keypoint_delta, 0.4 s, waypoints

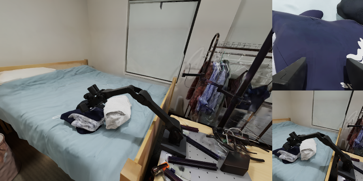R -340 477 642, -70 67 23, 42 13 90, 42. Camera 599, 4 41 91, 100 -9 0

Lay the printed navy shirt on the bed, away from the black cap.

R495512501501501504497500496
